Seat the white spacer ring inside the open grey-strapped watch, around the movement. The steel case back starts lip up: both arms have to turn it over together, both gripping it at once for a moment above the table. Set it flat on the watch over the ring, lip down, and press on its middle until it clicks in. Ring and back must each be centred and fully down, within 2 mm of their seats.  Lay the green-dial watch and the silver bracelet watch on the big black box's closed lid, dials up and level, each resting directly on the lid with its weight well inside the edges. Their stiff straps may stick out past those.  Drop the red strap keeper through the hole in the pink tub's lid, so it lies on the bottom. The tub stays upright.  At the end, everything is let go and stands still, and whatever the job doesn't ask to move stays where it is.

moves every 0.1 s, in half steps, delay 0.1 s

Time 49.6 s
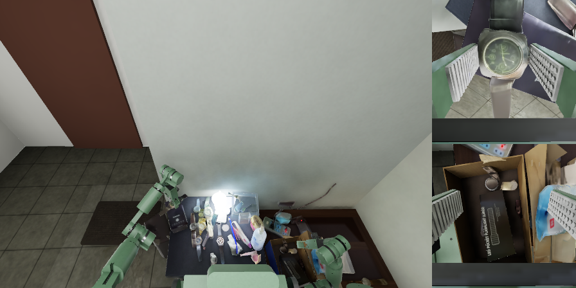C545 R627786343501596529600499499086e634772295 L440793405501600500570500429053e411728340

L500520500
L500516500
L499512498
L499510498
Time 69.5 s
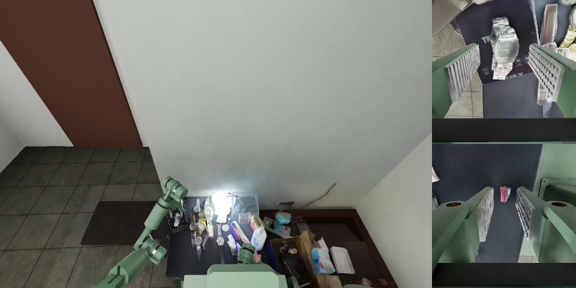C545 R539817320500600498506498400025e589770284 L447790385500600500599500510054e422746330

R500504500
R500506500
R502506499
R502504499
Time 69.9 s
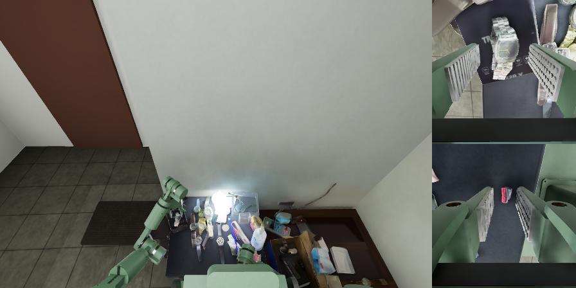C545 R539818320500600498506498400025e590770284 L447790385500600500599500510054e422746330

R500504500
R500504500
R500506500e508500511
R500506500e510500510
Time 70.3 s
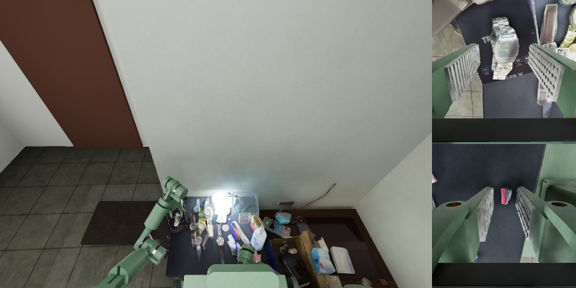C545 R539819320500600498505498400025e591771284 L447790385500600500599500510054e422746330

R503504501
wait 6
R500502500
R500502500500500500495
R500502500500500500495
